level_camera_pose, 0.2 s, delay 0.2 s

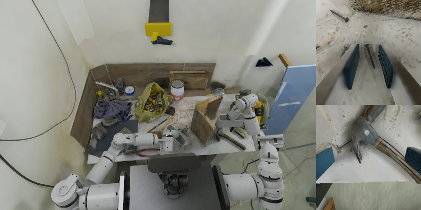R 437 1111 537, 0 100 -2, 100 0 5, 94. L 178 1183 537, 44 83 34, 63 -1 -78, 25. Camera 1203, -1 83 56, 100 2 0
R609778384500600498600500505094 L545796384544583534563499422025

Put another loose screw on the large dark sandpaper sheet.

L544797384544583534562499421021
